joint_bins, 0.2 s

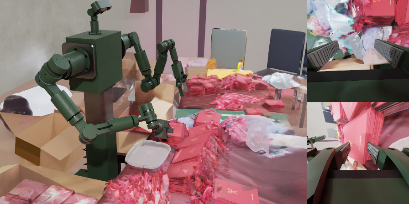R joints 134 -86 36 67 86 -55 -154, 412 37 81, -5 87 -49, 6 -49 -87, 45. L joints -109 -88 109 -139 -5 140 -23, 395 429 180, 29 -1 -96, -1 -100 1, 85. Camera 947 -1676 918, -32 88 -34, 94 34 0

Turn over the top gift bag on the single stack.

127 128 134 127 136 126 121 131 128 128 128 128 128 128 128 255
